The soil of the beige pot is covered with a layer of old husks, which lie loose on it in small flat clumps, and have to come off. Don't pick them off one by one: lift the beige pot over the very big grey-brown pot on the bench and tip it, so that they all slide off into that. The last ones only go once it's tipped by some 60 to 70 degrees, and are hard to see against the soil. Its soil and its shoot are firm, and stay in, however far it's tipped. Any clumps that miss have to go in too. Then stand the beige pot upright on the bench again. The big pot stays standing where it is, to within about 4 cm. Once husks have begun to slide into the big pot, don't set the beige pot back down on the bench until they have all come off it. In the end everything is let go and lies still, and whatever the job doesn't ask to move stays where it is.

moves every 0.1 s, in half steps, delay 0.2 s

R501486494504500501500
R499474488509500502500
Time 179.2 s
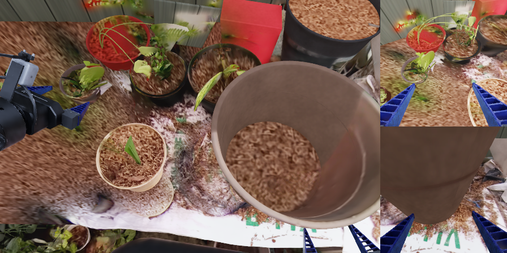C563 R580663267488525596599499512104e575602145 L430632340532557576591505458103e388636246

R500446475519498502500
R500422465529496501500
R500414465532494503500
R499410469533492502500
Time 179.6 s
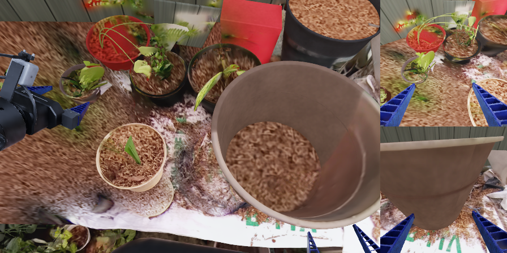C563 R579653264486514598599499515104e570601143 L430632340532557576591505458103e388636246

R495412481533490500500
R491416488533488500500
R484416502534484498500
R482422511532484496500
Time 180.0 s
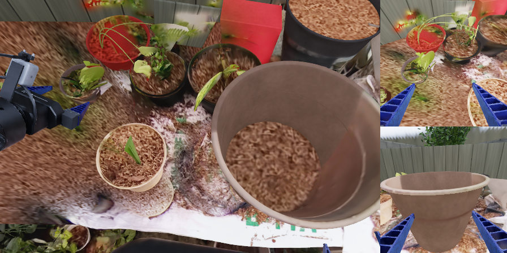C563 R577634259478489597598496521104e564601141 L430632340532557576591505458103e388636246

R477426524530480495500
R473428533529478493500
R470430544529476493500
R469432551529476491500
